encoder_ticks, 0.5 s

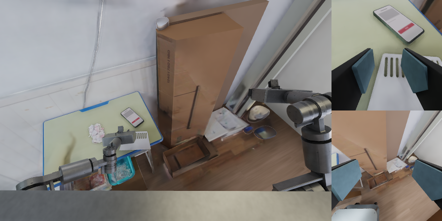R joints 129 -88 70 104 -1 -93 -159, 542 -399 374, 76 0 -65, -1 -100 -2, 82. L joints -103 -91 151 -51 42 47 -97, 537 245 46, 70 5 -71, 11 -99 4, 40. Torso joints 111. Base. Camera 73 0 851, 62 0 -79, 0 -100 0
3512,1051,2847,3233,2031,987,240,82,876,1016,3770,1464,2530,2578,949,40,111,0,0,2048

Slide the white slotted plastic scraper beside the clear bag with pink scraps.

3512,1051,2847,3233,2031,987,240,82,871,995,3798,1588,2736,2421,859,41,111,0,0,2048
